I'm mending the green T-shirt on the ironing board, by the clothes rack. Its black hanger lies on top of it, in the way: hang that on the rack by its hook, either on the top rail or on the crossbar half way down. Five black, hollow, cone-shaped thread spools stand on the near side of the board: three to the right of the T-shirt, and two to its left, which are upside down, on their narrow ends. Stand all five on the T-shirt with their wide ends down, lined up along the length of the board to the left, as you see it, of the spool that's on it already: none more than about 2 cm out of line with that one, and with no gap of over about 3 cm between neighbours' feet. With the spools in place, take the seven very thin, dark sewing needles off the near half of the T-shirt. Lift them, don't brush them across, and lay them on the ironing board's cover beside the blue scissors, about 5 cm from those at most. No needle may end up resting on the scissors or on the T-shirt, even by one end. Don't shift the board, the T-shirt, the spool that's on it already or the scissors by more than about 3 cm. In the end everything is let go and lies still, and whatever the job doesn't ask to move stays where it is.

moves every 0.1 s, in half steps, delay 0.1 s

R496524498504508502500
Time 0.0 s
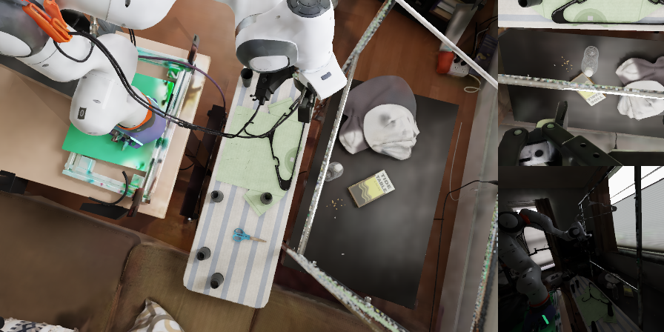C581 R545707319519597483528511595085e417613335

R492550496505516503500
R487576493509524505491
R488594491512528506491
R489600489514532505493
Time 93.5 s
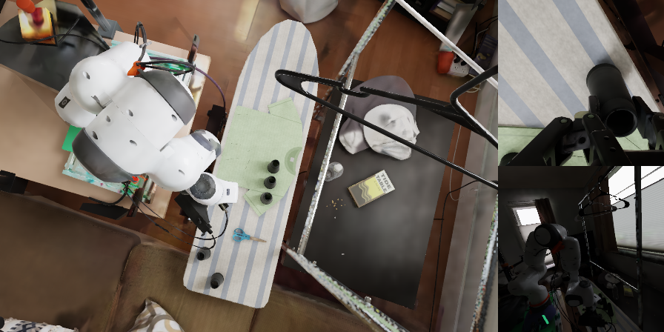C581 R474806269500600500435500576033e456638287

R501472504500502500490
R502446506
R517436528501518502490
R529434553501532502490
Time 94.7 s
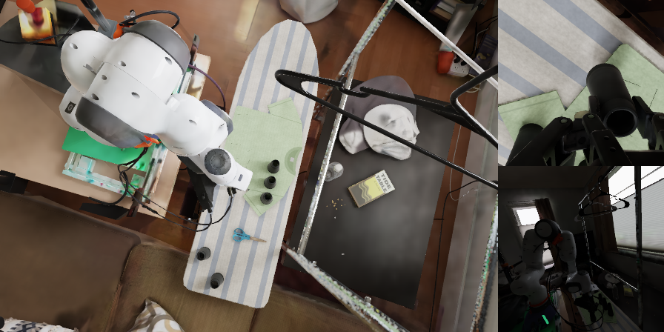C581 R486797285501600499468501595033e458630304

R540490568502544503490
R532492554504536502490
R540492560504540502490
R545492564504546502490
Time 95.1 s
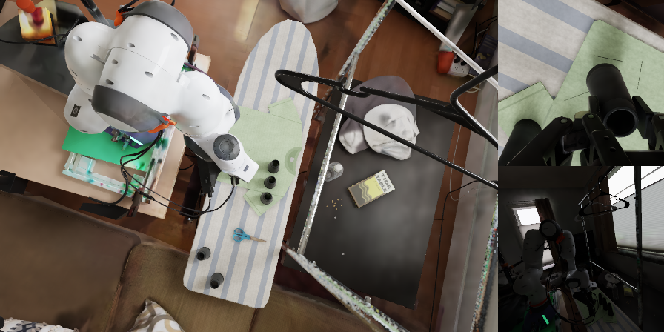C581 R491797294501600499486501599033e461630311

R535494548504536502490
R543494558504538502490
R547496563504544502490
R535496548504536502490
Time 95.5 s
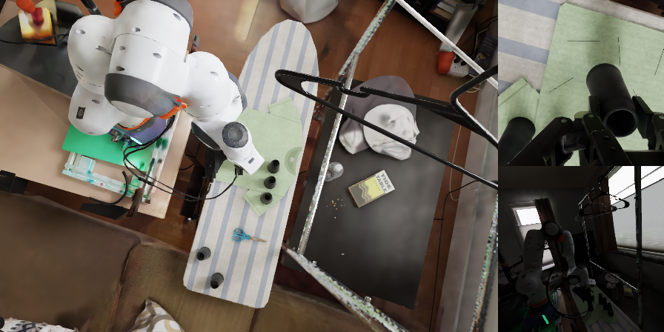C581 R497796302501600499506501600033e464629318

R542496556504540502490
R544498562504546502490
R535498548504536502490
R548500551504538502490
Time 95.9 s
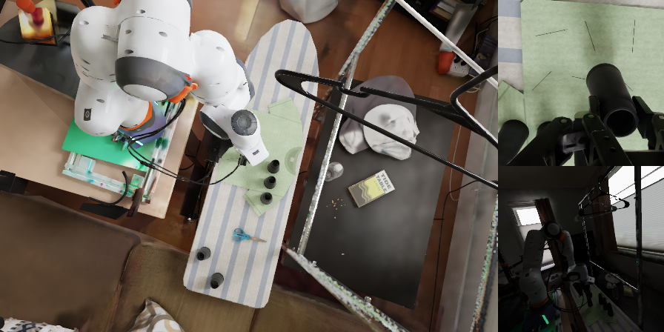C581 R504796310501600499525501597033e465630325

R558504548504544502490
R547506534502536503490
R563510525502536503490
R573516512504536505490
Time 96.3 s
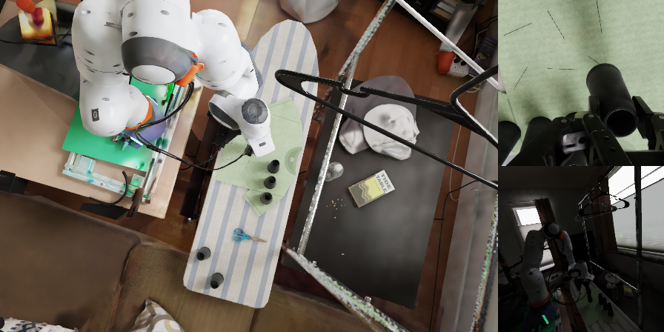C581 R511794316502600498542501591033e466630332

R564518503504530505490
R574522490504528505490
R573524483504526505490
R574524480504524505490
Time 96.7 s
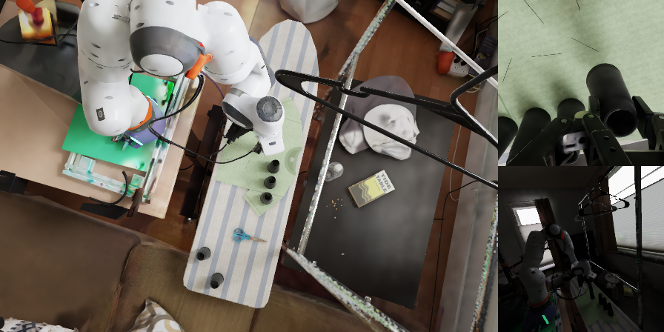C581 R522794315501600499554500584033e469633335

R566534484504520505490
R554540488502516503490
R541544494504514505490
R530542497504510505490
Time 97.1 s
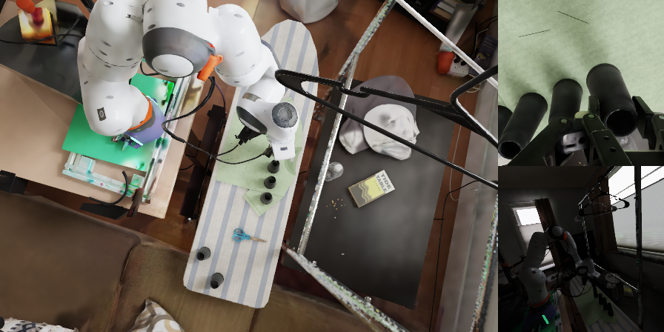C581 R530797312502600498561500579033e473637336

R520542500504508505490
R511538501505506503490
R505536503505504503490e526528485
R502536506505504503490
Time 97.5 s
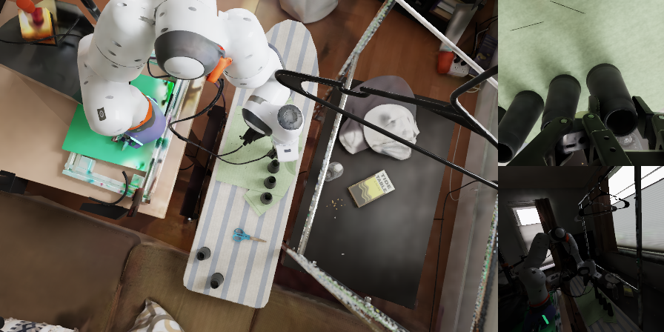C581 R532800312501600498563501578033e476640337

R502536506505504503490
R504534502
R504528502
R506522501
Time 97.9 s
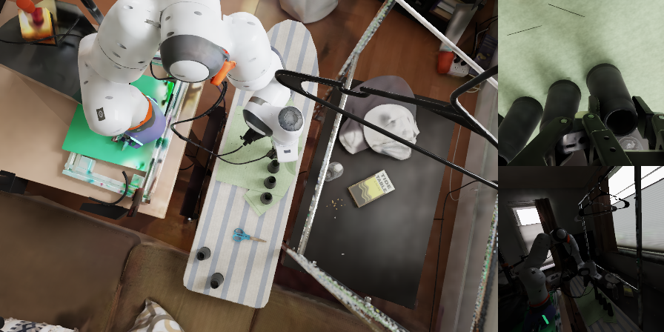C581 R532803312499600498563502577033e478642337

R505518503
R505516503
R505514503
R504514502
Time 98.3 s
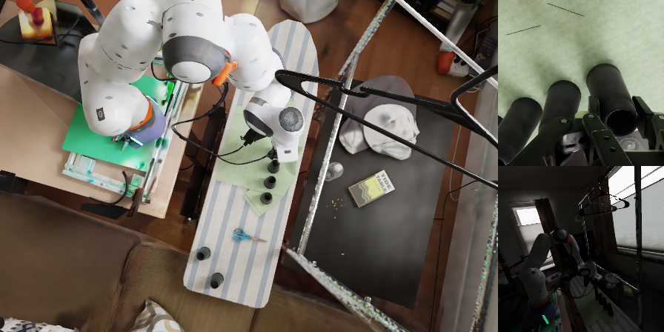C581 R532804312499600498563502577033e479643336

R503514500
R503510500
R501506502
R501504502
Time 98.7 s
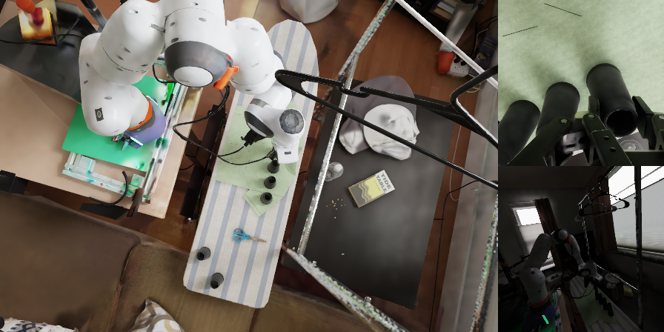C581 R533805312499600500564501577033e479644335

R500504503
R500504503
R500504503502498499517
R500504503502498499517
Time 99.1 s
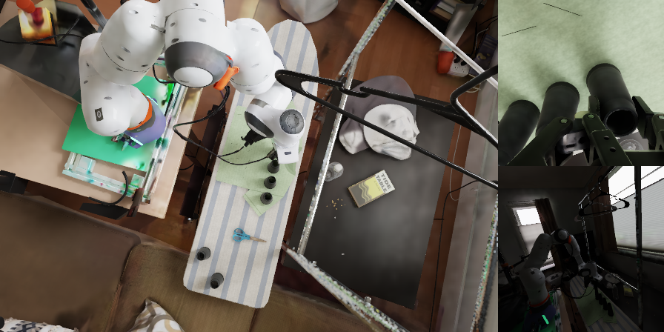C581 R533805312499600500564501576033e480644335

R500504503500498500517
R500502500499498498510
R500496497
R500494497
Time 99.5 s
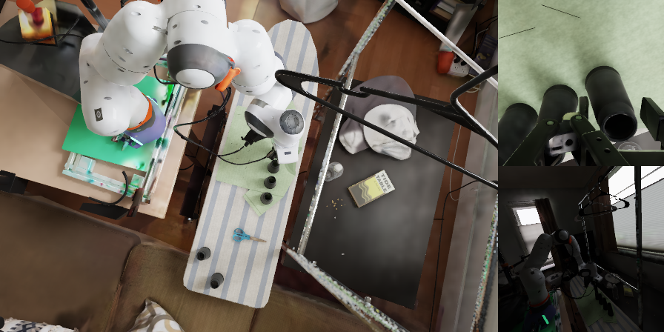C581 R533806313499600500564500577050e480645335

R499492498
R497492500
R497494500
R497494500
